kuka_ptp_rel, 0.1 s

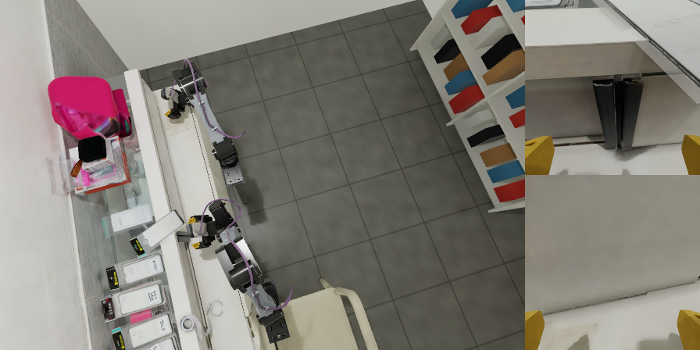R joints -78 148 63 37 -59 -43, 225 -706 100, 91 -16 -38, -18 -98 -1, 85. L joints -78 129 59 13 -60 -55, 227 -61 181, 91 -8 -41, -8 -100 2, 79. Camera -32 80 1418, -7 -23 -97, -96 29 0

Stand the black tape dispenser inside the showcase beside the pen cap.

R: GRIP(85.4)
L: PTP_REL {A1 -0.11, A2 0.01, A3 -0.12, A4 1.00, A5 0.01, A6 0.58}
L: GRIP(79.6)
